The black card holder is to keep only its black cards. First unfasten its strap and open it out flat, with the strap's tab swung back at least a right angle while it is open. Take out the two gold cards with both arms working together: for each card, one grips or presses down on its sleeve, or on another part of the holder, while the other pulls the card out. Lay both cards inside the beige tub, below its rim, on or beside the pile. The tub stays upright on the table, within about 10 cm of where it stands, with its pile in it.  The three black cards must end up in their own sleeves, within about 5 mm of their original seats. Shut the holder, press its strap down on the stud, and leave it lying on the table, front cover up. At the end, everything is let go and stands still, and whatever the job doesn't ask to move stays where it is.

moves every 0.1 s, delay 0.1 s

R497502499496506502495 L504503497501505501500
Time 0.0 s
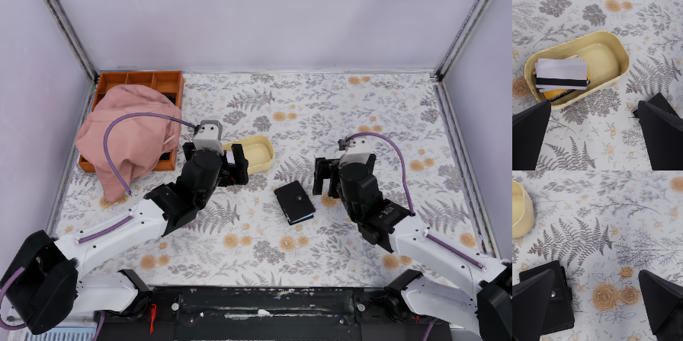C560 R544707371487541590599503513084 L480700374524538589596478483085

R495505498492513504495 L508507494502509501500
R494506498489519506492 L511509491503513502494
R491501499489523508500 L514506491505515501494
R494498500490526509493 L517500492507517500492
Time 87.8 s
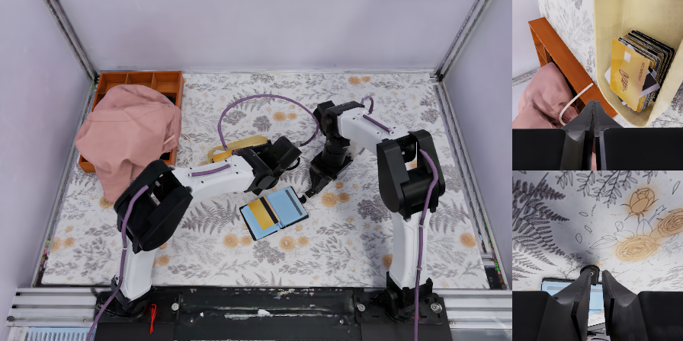C560 R539736371496599488569494428012 L483716391479557579517582446000

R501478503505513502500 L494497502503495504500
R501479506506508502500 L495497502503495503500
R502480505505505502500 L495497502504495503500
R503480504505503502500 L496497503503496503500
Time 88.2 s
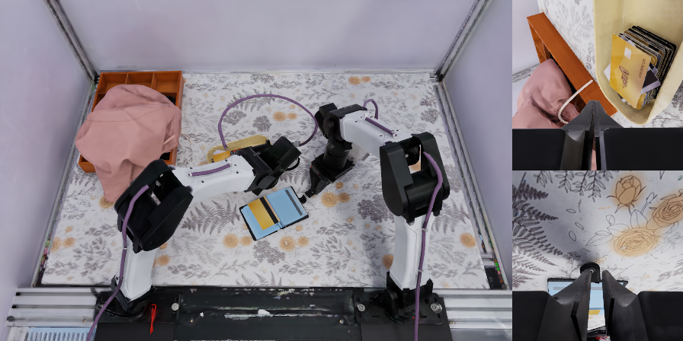C560 R539736371495599489562494422012 L482716390476556579517583446000

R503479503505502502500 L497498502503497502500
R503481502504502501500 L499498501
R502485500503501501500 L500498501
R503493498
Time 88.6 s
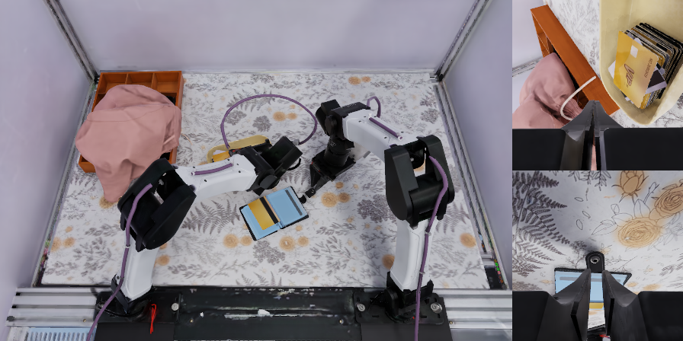C560 R538731372493600494562500421012 L481715391473554580517584449000

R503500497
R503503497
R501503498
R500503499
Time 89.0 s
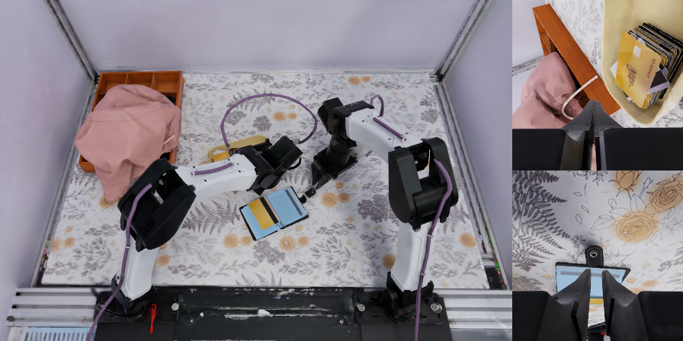C560 R539730372493600494561500421012 L481715391473553580517585449000

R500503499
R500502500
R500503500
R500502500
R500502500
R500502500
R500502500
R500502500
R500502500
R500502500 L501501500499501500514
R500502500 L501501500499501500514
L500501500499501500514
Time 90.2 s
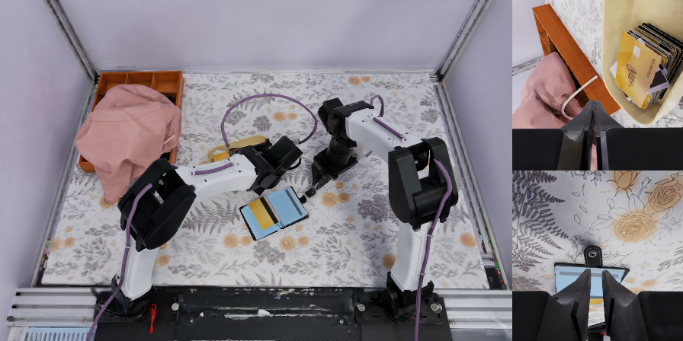C560 R539731371493600494561499421012 L481715391473553580517585449007

L501501500
L500500500
L500500500
hold
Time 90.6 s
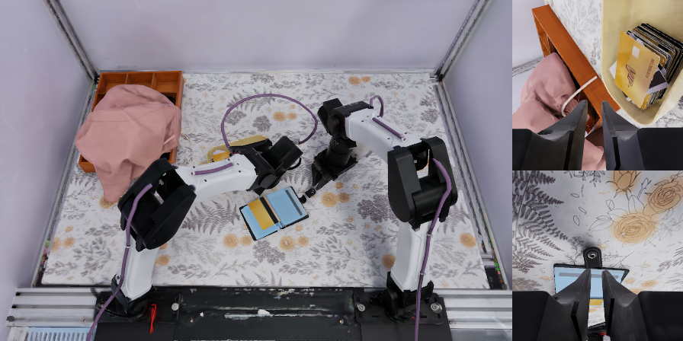C560 R539731371493600493561499421012 L481715391473554580517584449015

L502500491501507500500
L503501482501515500500
L504502473502522499500
L508493470503526497500
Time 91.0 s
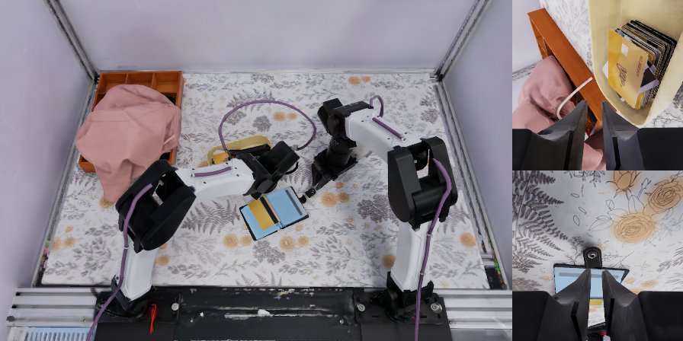C560 R539731371493600493561499421012 L480719388476555580511583446015

R486500494501502498500 L517483475506527493500
R473499488502504497500 L519482479506526492500
R472500487502504497500 L516487485505521494500
R464499484503505496500 L514491484504521495500
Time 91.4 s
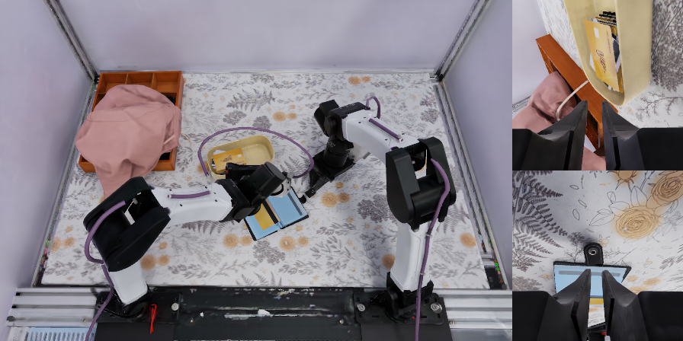C560 R536731369494599492561498421012 L481718379497555583499583445015

R464496487505508496500 L513493482504522495500
R472495492505509496500 L511493482504519496500
R468495491506509496500 L512491480504520495500
R467494491506510495500 L514490480504521494500
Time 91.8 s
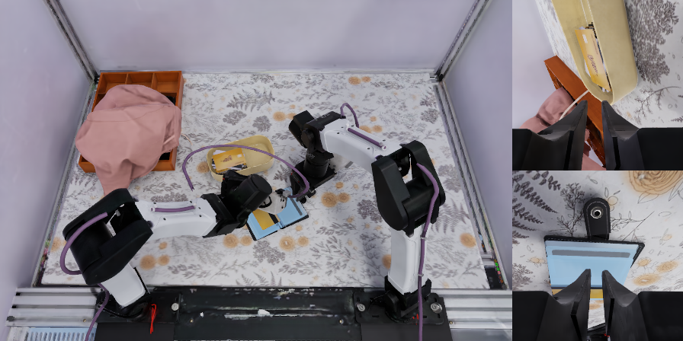C560 R525732363496600492559496420012 L482719374512554583490584446015

R471494494507509495500 L511493481503519495500
R466493492507509495500 L511493479503521495500
R464494493507510495500 L513493478504523495500
R473495497506509496500 L510494480503519496500
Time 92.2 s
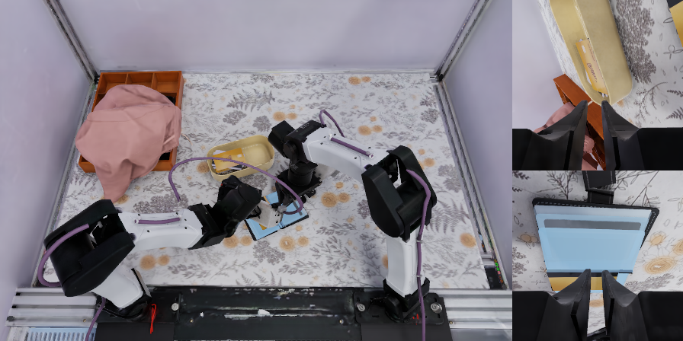C560 R515732358500600495555496417012 L483719369527553580482585450015

R476501496505507496500 L511494478503521496500
R482505496503506497500 L513493477503523495500
R487504501504506497500 L511496471503527495500
R490500503504504498500 L511496468503529496500
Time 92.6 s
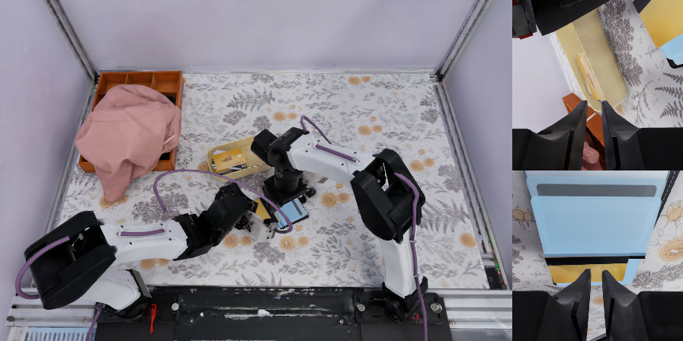C560 R508733355502600496552496415012 L484719363542552574474585454015

R493496506505503499500 L513495468503530495500
R495494508505503500500 L514496468503531495500
R495494508505502500500 L513499468503531496500
R495494508504502500500 L511502469503530496500
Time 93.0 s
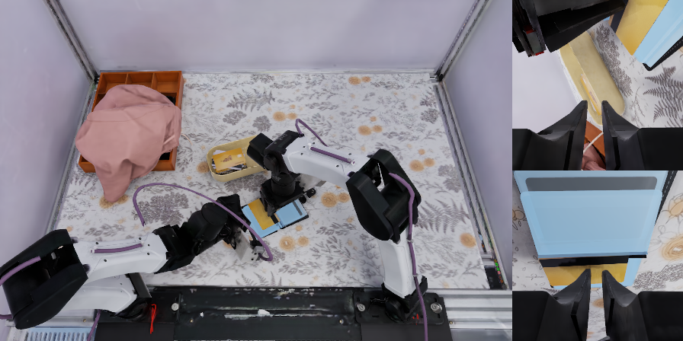C560 R507734354503600496550495414012 L486719354561550561465586464015

R496494507504501500500 L511507472503527496500
R497496504 L512511475502525496500
L512517482502518496500
L511518488502512496500
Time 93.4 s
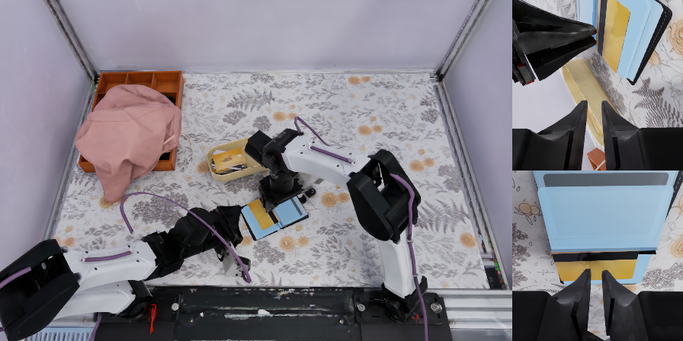C560 R506733356503600500549498413012 L487723347574550545458587473015

L510516492502508496500
L509509495502505495500
L510501497503504493500
L508501497503504494500
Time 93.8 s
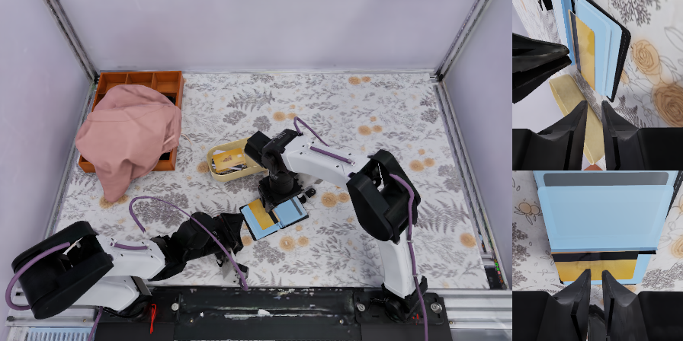C560 R506733356504600500549498413012 L489731347575551542456586474015

L506503496502503495500
L505503496502503495500
L505502495502503495500
L504503496502503495500
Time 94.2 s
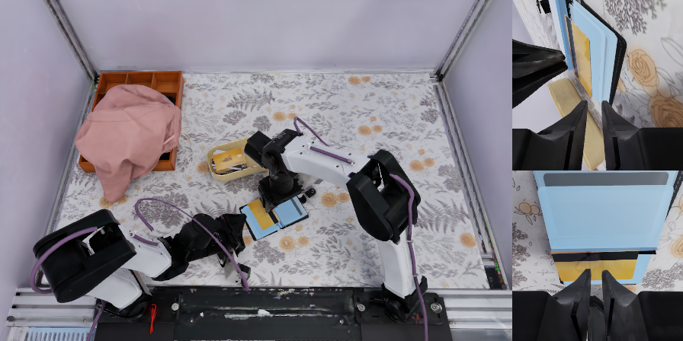C560 R506733356504600500549498413012 L490733347576550542456586475015

L503500495501503496500
L503497495501502496500
L503494494501503496500
L503495494501503496500
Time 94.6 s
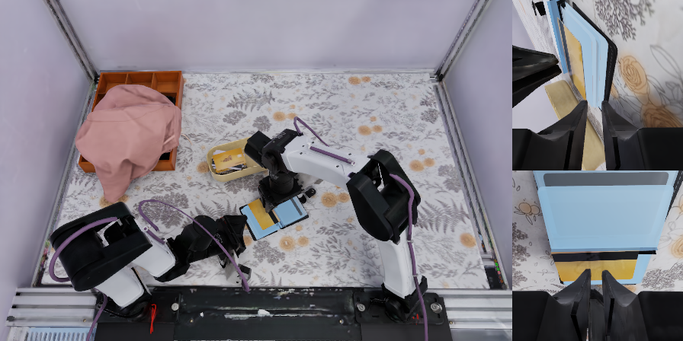C560 R506733356504600500549498413012 L490735347576549542457587476015

L501496495501502497500
L501498493500502497500
L500499494
L501499496
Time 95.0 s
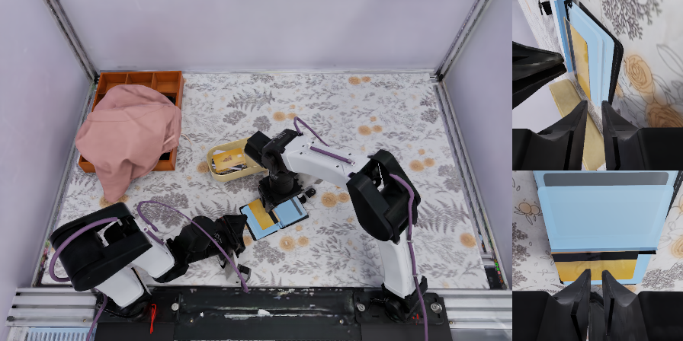C560 R506733356504600500549498413012 L490734347577547542458588477015

L502499498
L502499499
hold
hold
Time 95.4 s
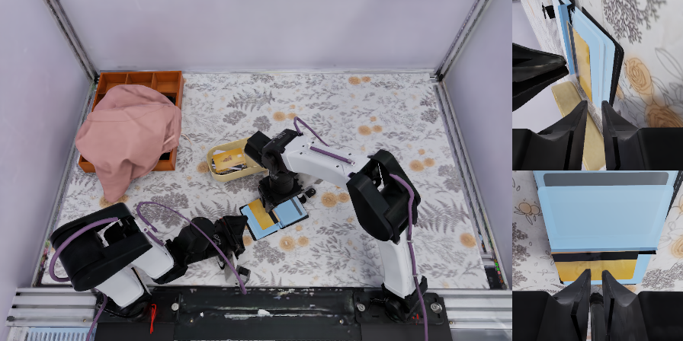C560 R506733356504600500549498413012 L491733346579546541459589478015

hold
hold
hold
R500505499 L503504501
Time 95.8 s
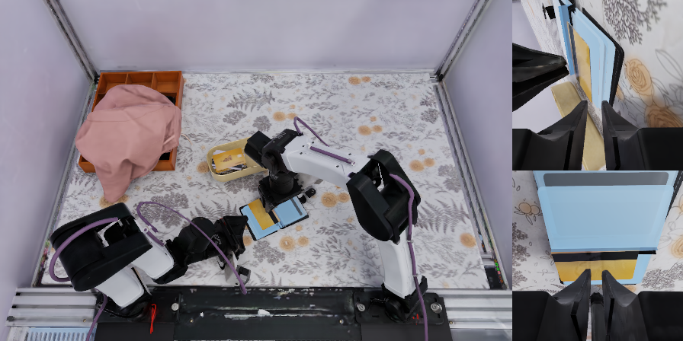C560 R506733356504600500549498413012 L491733346579546541460589477015

R500509500 L506506503
R500513500 L506509503
R498514501 L506506505
R498512501 L506498506503499498500
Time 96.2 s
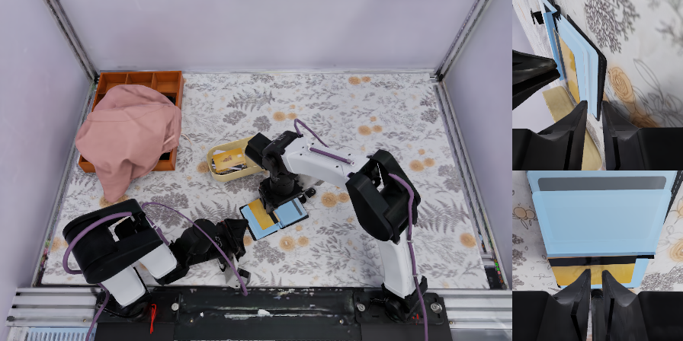C560 R506734356504600500549498413012 L491737345578549539458587476015

R498510501 L504499505
R494508499 L503499505
R491507497 L502499505
R488507494 L502499505
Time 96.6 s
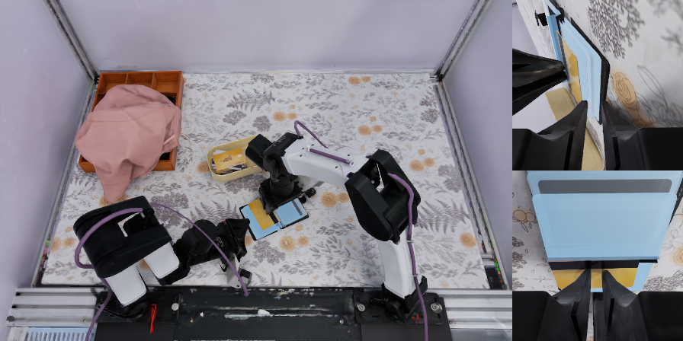C560 R506736356503600501549499413012 L492737345579547539459588477015

R485507493 L502499505
R484506494 L502499505
R484504497 L501499504
R485503499 L501499503
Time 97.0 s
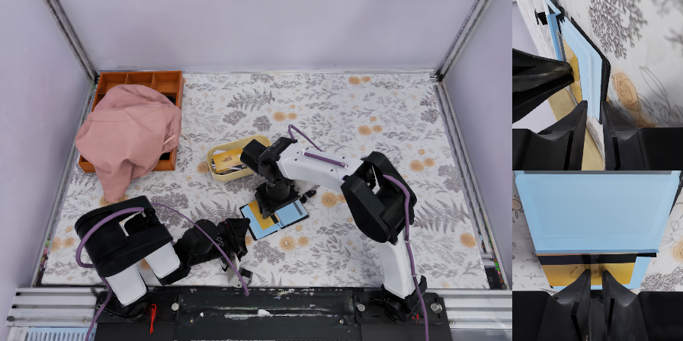C560 R503736353504600500550498413012 L492737346579547540459588477015

R486503498 L501499502
R486503497
R486503497
R489503498
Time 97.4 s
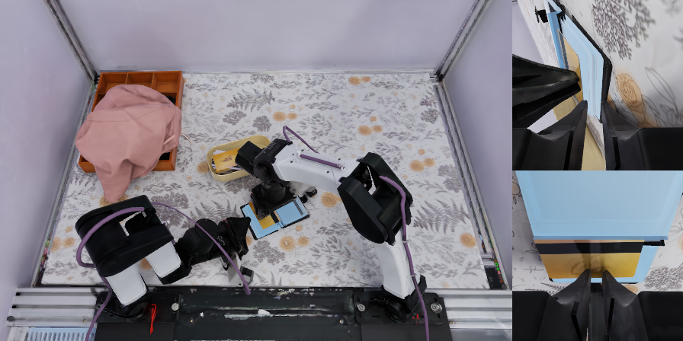C560 R500736352503600501550499413012 L492736347579547541459588477015

R493503499
R495503499
R496503499
R496503500
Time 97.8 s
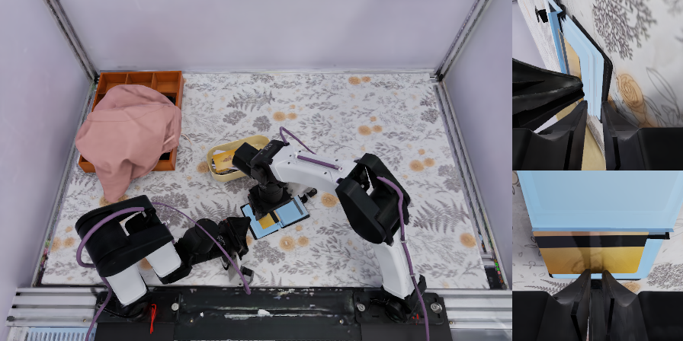C560 R499737352503600501550499413012 L492736347579547541459588477015

R496503500
R496503500
R497503499
R499503499
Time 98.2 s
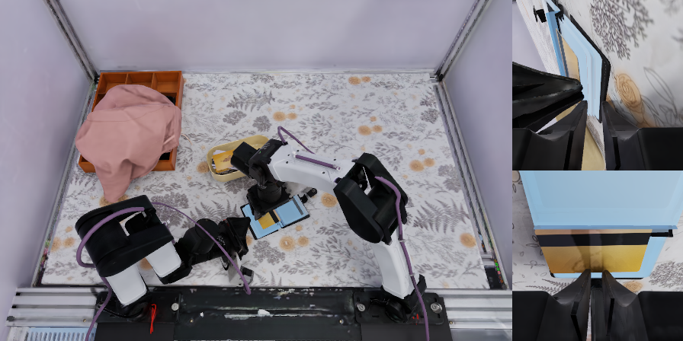C560 R498737352503600501549499413012 L492737347578547541459588477015

R500503499
R500502499
R500502499
R500502499
R500502499
R500502499
R500502499
R500502499
R500502499
R500502499
R502494501500498500500 L500496500
R504486502500497500500 L500493500
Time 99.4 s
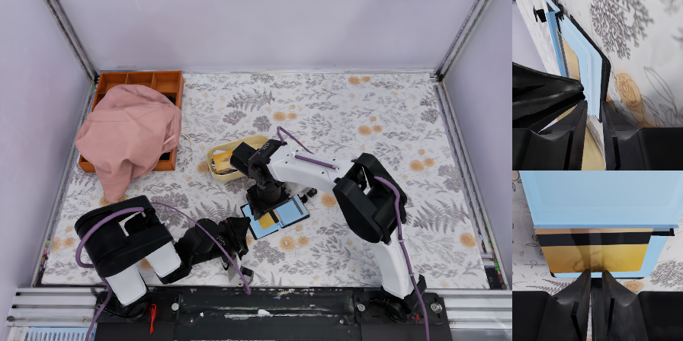C560 R498737352503600500549499413012 L492737347578547541459588477015

R507484505499489500500 L500490500
R510483508499481501500 L499491500
R512483511500475501500 L499497499
R515485512501472502500 L499503499
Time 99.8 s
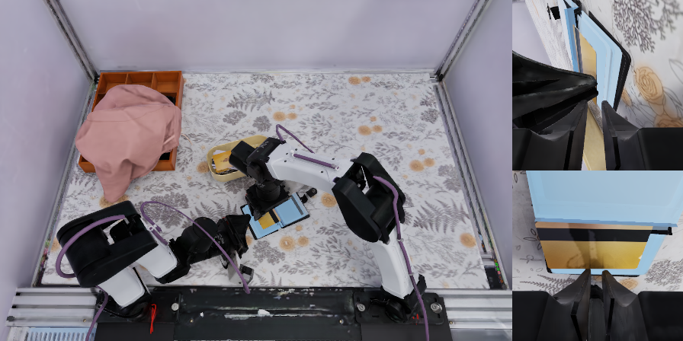C560 R498736352504600499557497418012 L492732347579545542461589479015

R516486513501470501500 L499506500498500502500
R515487512501469501500 L500505500
R513487513501468502500 L505502504
R512487512501468502500 L510500507499501501500
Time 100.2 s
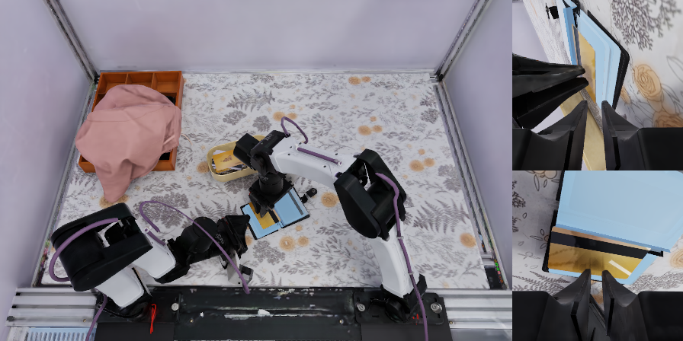C560 R501735354503600499576497435012 L492733347579546541460589478015

R513487512501468502505 L509500507
R513487512501469502505 L505503504
R513488512501469502509 L500508499497501502500
R513489512501469502506 L499510498497501502500
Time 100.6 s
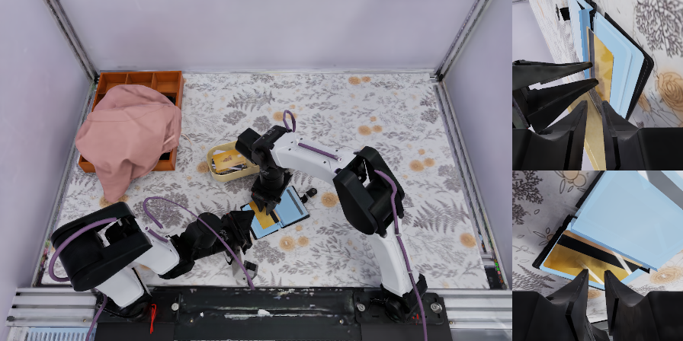C560 R504735356503600498591497458017 L495730349579544542461590479015

R512489513501468502509 L499508498498501502500
R511489512501468502506 L500506499
R511489512502468502510 L500502499
R511489512502469502506
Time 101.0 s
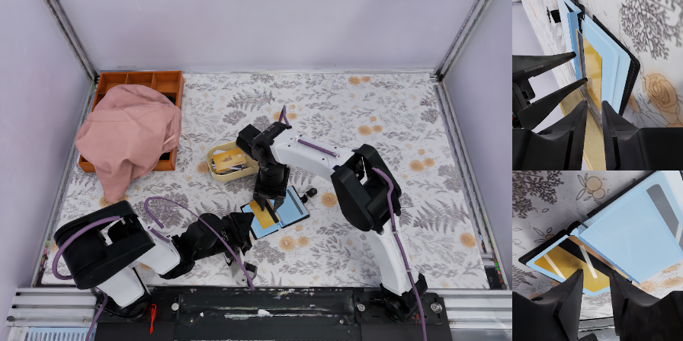C560 R505735358503600497599497485028 L495732348579547540459588478015

R512489512502469502509
R511489514502469502506
R511489514501469502510
R511489513501469502506
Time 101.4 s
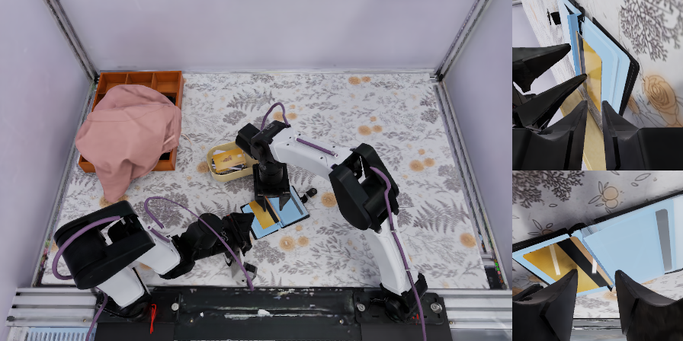C560 R507736359503600497599498514039 L495733348579547540459588478015

R511490513502469502509
R512490512502469502506
R509489512502477502500
R507489511502485502500
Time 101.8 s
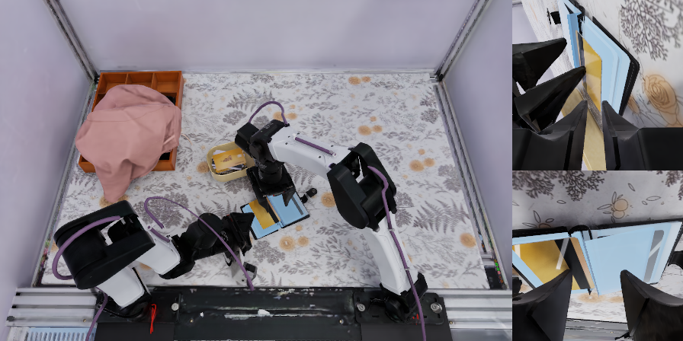C560 R509736360503600497592498540048 L495733348579547540459588478015

R505489510502492502500
R504488510503496502500
R503487510503498502500
R503487510503498502500
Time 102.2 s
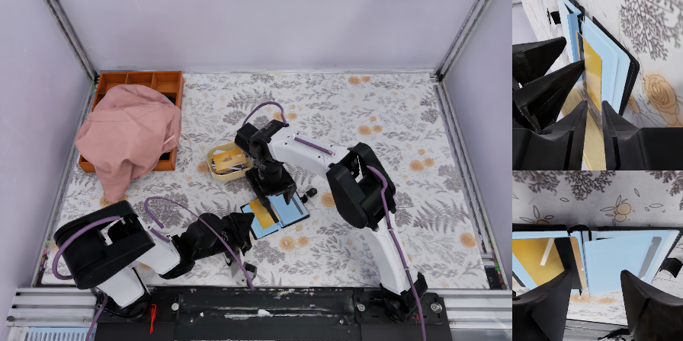C560 R510737361504600496588498548049 L495733348579547540459588478015

R502488509503499502500
R502490506502499502500
R501492503
R499492501
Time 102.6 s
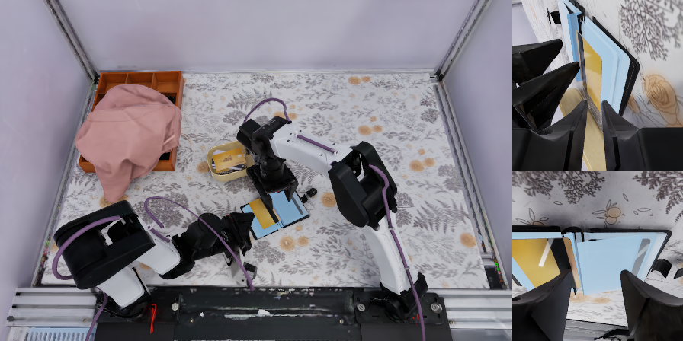C560 R511736363503600497587499549049 L495733348579547540459588478015

R498492501
R498492501
R498493501
R498495501
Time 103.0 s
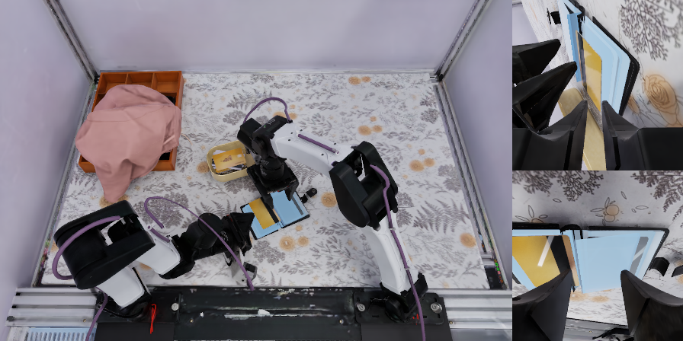C560 R511735363503600497587499549049 L495733348579547540459588478015

R499498500
hold
R500502499
R500502500
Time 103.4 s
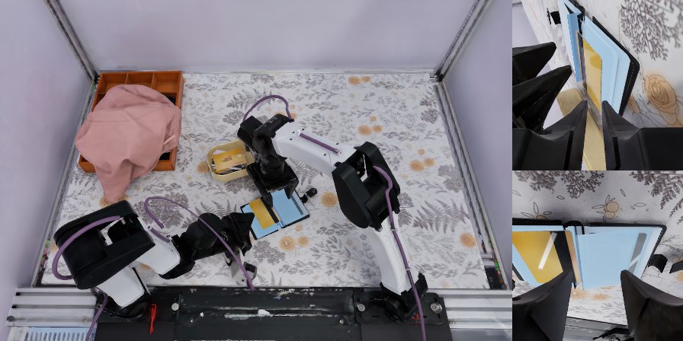C560 R510733363502600499587499549049 L495733348579547540459588478015

R500502500
R500502500
R500502500
R500502500
R500502500
R500502499
R504503499
R506504499
R507505499
R506508498
R505509498
R503509498
R502508499
